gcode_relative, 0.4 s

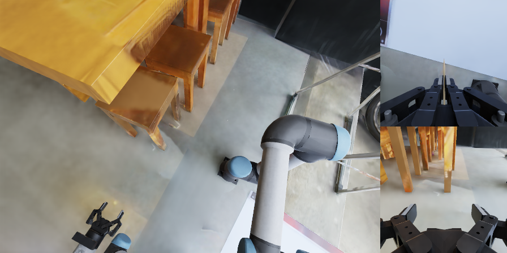R -472 -170 245, -10 93 -35, 99 10 0, 85. L 189 -66 330, -5 -1 -100, 16 -99 0, 3. Camera -187 79 1071, -18 34 -92, 88 47 0

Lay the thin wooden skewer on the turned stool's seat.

T1 G91 G1 X0.0 Y0.0 Z0.0 A0.0 B0.0 C0.0 S85.0
T2 G91 G1 X-98.9 Y-29.4 Z38.0 A-3.5 B-0.8 C-0.9 S0.0
